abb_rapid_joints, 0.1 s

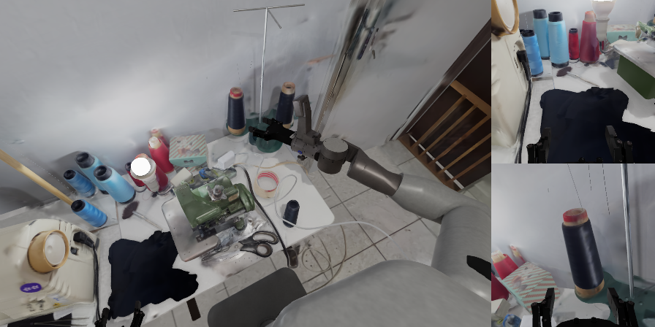R joints 26 59 -39 -104 73 7 -9, 579 -208 204, 88 42 -20, 37 -89 -25, 69. L joints 66 10 -33 -127 -27 -8 -33, 265 341 107, 93 -25 -26, -26 -97 0, 70. Camera 123 65 815, 47 -23 -85, -44 -90 0
T_ROB_R: MoveAbsJ [25.7,59.1,-39.2,-104.1,73.3,7.2,-8.9], vmax, fine, tool0;
T_ROB_R: g_MoveTo 68.7;
T_ROB_L: MoveAbsJ [66.5,9.5,-33.3,-127.5,-26.6,-7.7,-33.0], vmax, fine, tool0;
T_ROB_L: g_MoveTo 70.2;

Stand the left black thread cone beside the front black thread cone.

T_ROB_R: MoveAbsJ [37.3,56.0,-48.0,-104.0,75.7,11.9,-19.4], vmax, fine, tool0;
T_ROB_R: g_MoveTo 70.2;
